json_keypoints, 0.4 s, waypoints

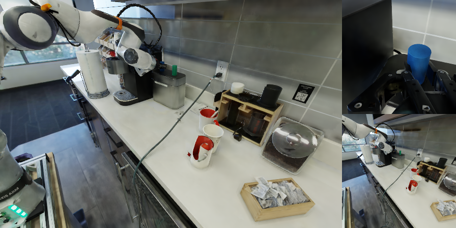R 827 252 249, 81 45 -37, 48 -88 -1, 29. Camera 246 -573 521, 53 65 -54, 78 -62 1
{"arm": {"points": [728.8, 198.5, 293.1, 814.8, 274.0, 249.3, 838.4, 230.9, 248.9]}}

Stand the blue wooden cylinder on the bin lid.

{"arm": {"points": [728.9, 197.0, 293.9, 808.2, 284.8, 251.0, 844.9, 218.6, 250.2]}}
